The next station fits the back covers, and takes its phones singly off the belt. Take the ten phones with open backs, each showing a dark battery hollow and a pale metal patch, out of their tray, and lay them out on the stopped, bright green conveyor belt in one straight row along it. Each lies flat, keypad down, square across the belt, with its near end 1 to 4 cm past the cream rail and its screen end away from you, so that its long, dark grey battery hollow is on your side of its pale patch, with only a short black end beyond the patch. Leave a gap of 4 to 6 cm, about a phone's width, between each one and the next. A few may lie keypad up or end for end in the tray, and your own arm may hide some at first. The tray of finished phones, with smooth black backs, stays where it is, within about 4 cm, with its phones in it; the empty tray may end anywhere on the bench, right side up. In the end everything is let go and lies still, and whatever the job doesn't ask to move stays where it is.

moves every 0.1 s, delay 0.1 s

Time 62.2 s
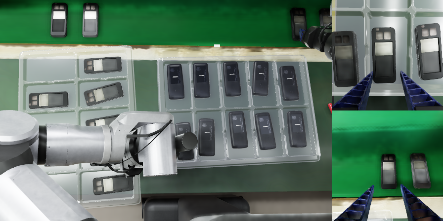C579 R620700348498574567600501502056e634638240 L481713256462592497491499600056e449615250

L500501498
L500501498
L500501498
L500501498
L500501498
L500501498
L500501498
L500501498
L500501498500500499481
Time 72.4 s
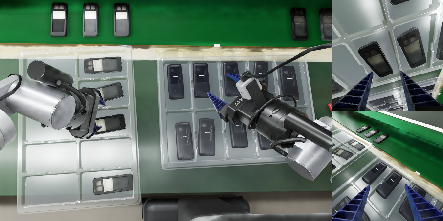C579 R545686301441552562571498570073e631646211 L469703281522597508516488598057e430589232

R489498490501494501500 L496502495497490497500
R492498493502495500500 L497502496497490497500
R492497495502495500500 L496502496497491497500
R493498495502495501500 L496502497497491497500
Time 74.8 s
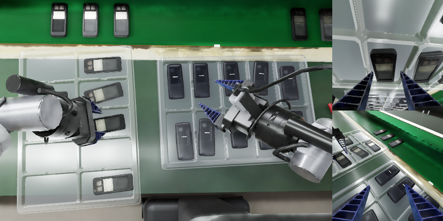C579 R538685295430547553558495581073e637643216 L468711277532594507481500598057e430595230

L498507498
L498505497
L498505497
L499503497
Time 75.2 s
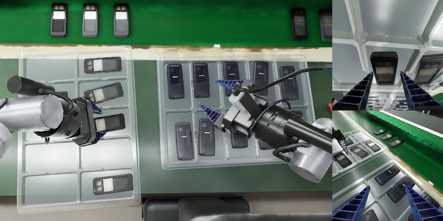C579 R538685295430547553558495581073e637643216 L468713277532594507481500598057e431596231

L500501498
L500501498
hold
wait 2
L500501499500501500481
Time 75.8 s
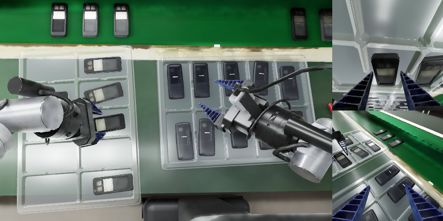C579 R538685295430547553558495581073e637643216 L468713277532595507481500598057e431597230

L500501499500501500481
L500500500500500500489
L500500500500500500492
L500500500500500500492
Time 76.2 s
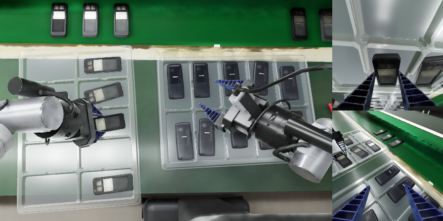C579 R538685295430547553558495581073e637643216 L468713276532595506481500598047e431596230

L500500500500500500492
L499477501
L499455501
L500466505
L503489503
L501499501
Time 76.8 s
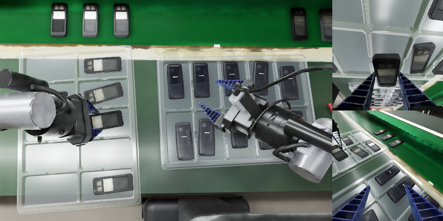C579 R538685295430547553558495581073e637643216 L467702277532595506481500598047e429588229

L501499501
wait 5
R497502501501499501500 L509492507502505503490
R494503501 L518484514503510506490
R493504502501498500500 L526483519503512506490
R491502502 L528489519502512506490
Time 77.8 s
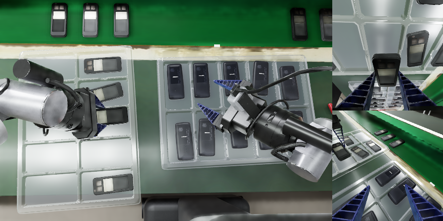C579 R537686295429546552557495582073e637643217 L472698281527596506490496599047e430587232

R492502503501498500500 L531493519502512505490
R491503502 L531494520503512505490
R492503503501498501500 L529495520503512506490
R491503502 L530495520502512506490
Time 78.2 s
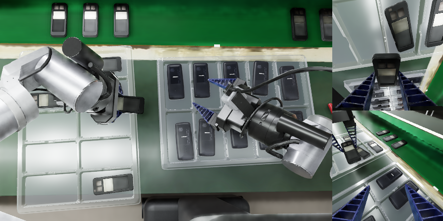C579 R533687296427546551555494584073e635644219 L483695289519598506507493599047e434591241

R493504503501498500500 L530496520502511506490
R491503502 L528496521503511506490
R492502503501498501500 L528497521503512506490
R491502503501497501500 L528497521502512506490e526516525
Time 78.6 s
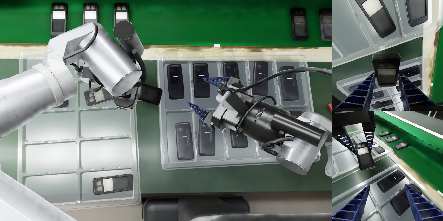C579 R530688297426545549552493585073e634644222 L495694298511599507525491596047e442596252

R493504504 L526498520502511507490e527515523
R494504503501498500500 L526497520503511506490
R493502502 L521498517503511506490
R494502503501498500500 L517500513503511507490
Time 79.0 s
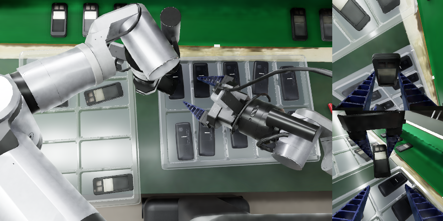C579 R527689298424544548550493586073e632644226 L506692306503600509542491590047e452601262

R488506507 L508500507501507504490
R485508510 L503500502
R485508509 L498501500
R489506507
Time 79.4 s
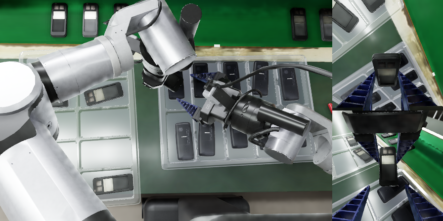C579 R523692301423544547548492587073e629644229 L509692309499599510549491587047e457602265

R491505505
R492504505
R493503504
R494502504
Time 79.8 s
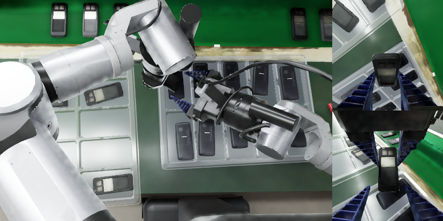C579 R519694303423544547548492587073e625645231 L509692308499599510549491587047e457602265

R493502503
R493503504
R494503503
R497501502
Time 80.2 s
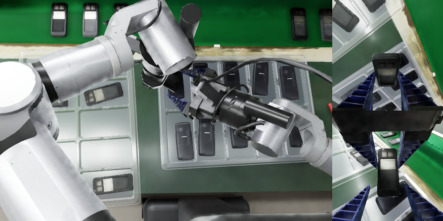C579 R517695304423544547548492587073e623645233 L509692308499599510549492587047e457602265

R498500501
hold
hold
hold
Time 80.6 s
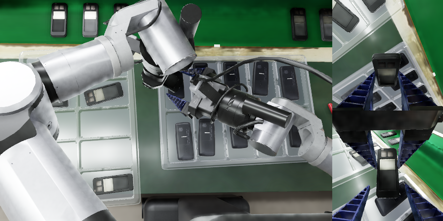C579 R516695304423544547548492587073e622645233 L509692308499599510549492587047e457602265

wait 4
R500500499500500500463
R500500500500500500463
R500500500500500500477
R500500499500500500491
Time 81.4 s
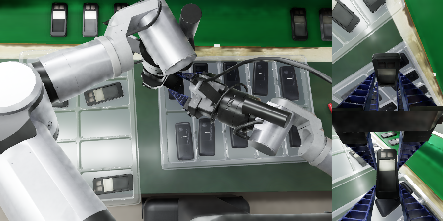C579 R516695304423544547548492587047e622645233 L509693308499600510549492587047e457602265

R500500499500500500491
R500500499500500500491
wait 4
L500500501501500500514
L500500500501500500511
L499500500500500500507
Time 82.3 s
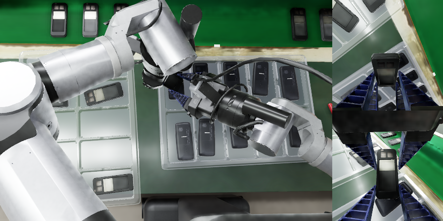C579 R516695304423544547548492587047e622645233 L509692309499599511549491586057e457602265

L499500498
hold
hold
R505502498 L492488502
R511505496 L484475506
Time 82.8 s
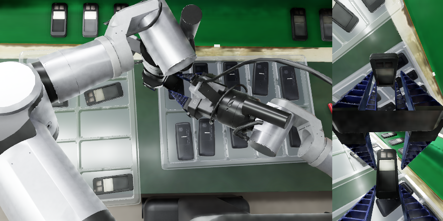C579 R516695304423544547548492587047e622645233 L509692308499599510549492587057e457601265

R511505496 L487475509
R518502503498504500490 L483488505500498501500
R527500510497508500490 L475497501500496502500
R534501516497511499490 L468502499500494502500
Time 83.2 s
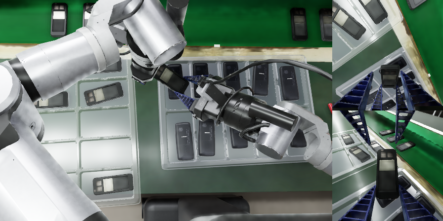C579 R522697304425545549551494586046e625645230 L501685310498599510548492588057e453596263

R533500516496511498490 L470504496500494501500
R532500517496511499490 L471505495500495502500
R531499518497511499490 L472506494499495502500
R533501517496511498490 L471507494499495502500e488503486
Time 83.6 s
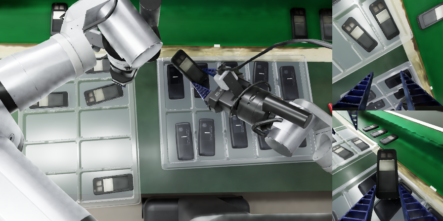C579 R535697311434549557564497577046e627646226 L488686309494599510541493591057e447595258

R531499517496510499490 L469508493500495502500e487504485
R531500518497510499490 L470508493500494502500
R532501518497511499490 L471508493500494502500
R532501518496511499490 L471508494500495502500
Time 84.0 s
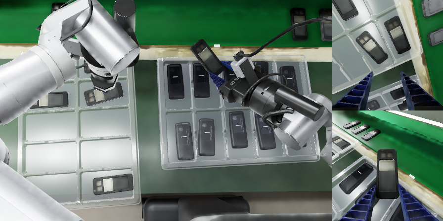C579 R548698318444554563574499567046e628646224 L476689306491599509533495594057e442595253

R531501518496511499490 L470508493500495502500
R531501519497510499490 L470509492499495502500
R530501519497510499490 L469510492499495502500
R531501520496511499490 L470510492499494502500
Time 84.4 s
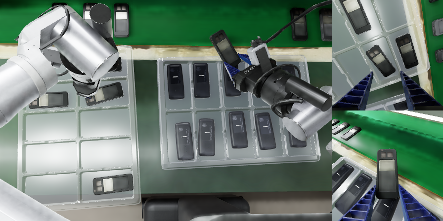C579 R560699325455558567583501555046e628646224 L464693303487599508527496596057e439594249

R530501520496511499490 L470510491499494502500
R531502520497511498490 L471511491500495502500
R531503520497510498490 L470512491500495502500
R530503519497510499490 L474511492499494502500
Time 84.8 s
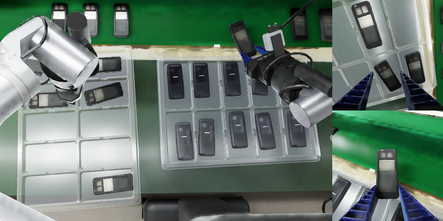C579 R573700332467563570591502542046e626646227 L452697300484599506519497598057e436593245

R530503520497511499490 L476510493499494503500
R529505520496511499490 L481509495500495502500e498508494
R529505521496511499490 L484509495500495502500e499508495
R529506521496511498490 L489507496499494502500
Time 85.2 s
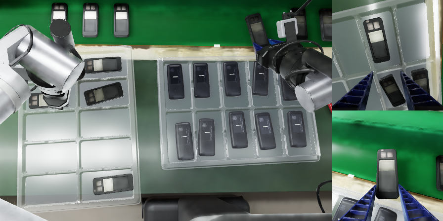C579 R584702340478568570596503527046e625645232 L443700297480598504511498599057e435595243

R527507520497510498490 L492506497499495502500
R515504512498506499490e502494513 L495504498
R512505509498506500490e500495513 L496504498500497501500
R513507512497508499490 L496505498500496502500
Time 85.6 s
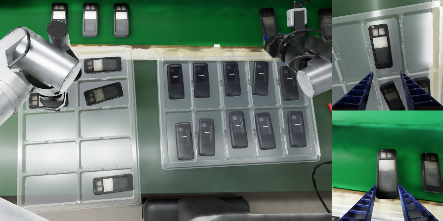C579 R593705346488571569599502515046e623643238 L439702296478598502505499600057e436596243

R510505509498506499490 L498505498
R505505507498506499490 L498505498499497501500
R506509507497509499490 L496505498499495501500
R502505506498506500490e497494512 L497504499500497501500
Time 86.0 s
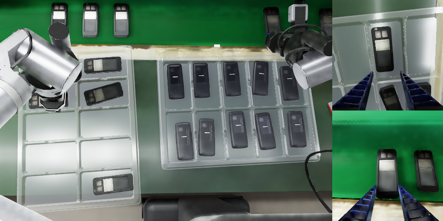C579 R596708349496574567600501505046e620642242 L438704295476597501500499600057e436598243

R502505504e504494509 L499503500500498501500
R503506504 L500503499
R501507504 L500503499
R500505505 L500502500500499501500
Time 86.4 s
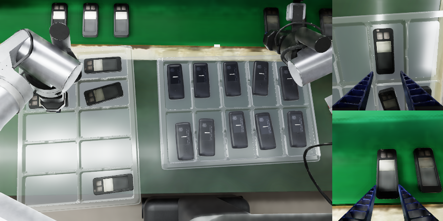C579 R597711350498575566600501502046e619641246 L437705295475597500497499600057e437598243

R499505504 L500503499
R500505504 L501503499500498500500
R500505504e503495507 L500503500
R500502503e504495506 L501502500
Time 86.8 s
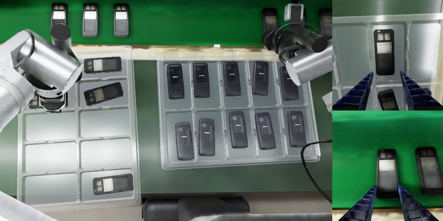C579 R597714351498575566600501502046e618640247 L437705295474597500494499600057e437599244

R501500503
L502501500
L502501500
hold
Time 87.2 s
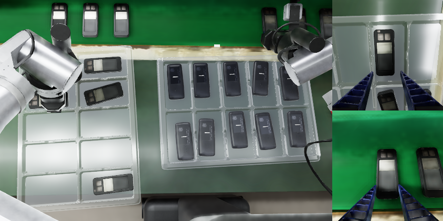C579 R596714352498575566600501502046e618639249 L437705295474597500494499600057e437599244

hold
hold
R501499500500500499514 L500504499
R501499500500500499510 L500507499
R500488500500500500506 L499509499
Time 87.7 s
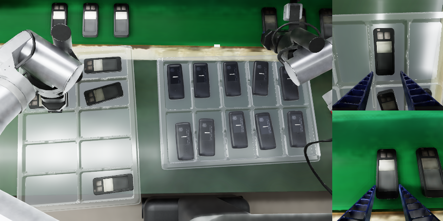C579 R597714352498575566600500502053e619639249 L437706295475597500494499600057e437600244

R500478500 L499508500499500501500
R500484501 L499505500
R501488496 L499503500
R501488492 L498502501
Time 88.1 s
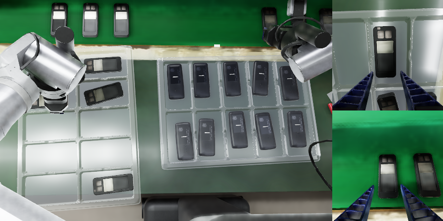C579 R596708352498575566600501502056e621639248 L437709295474597499494500600057e438602245

R501486493 L499502500
R500489494e510499496 L499502500
R501492495e509498497
R500494495 L500502500
